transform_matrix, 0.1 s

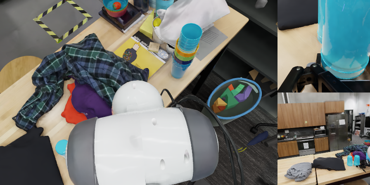R 100 389 15, -64 65 -41, 72 70 -1, 73. Camera 123 149 909, 30 26 -92, 65 -76 0
matrix: -0.281 0.717 -0.637 0.100 0.303 0.697 0.650 0.389 0.910 -0.010 -0.414 0.015; gripper: 0.073

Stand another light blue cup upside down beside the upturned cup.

matrix: -0.294 0.712 -0.638 0.090 0.305 0.702 0.643 0.386 0.906 -0.005 -0.424 0.015; gripper: 0.033
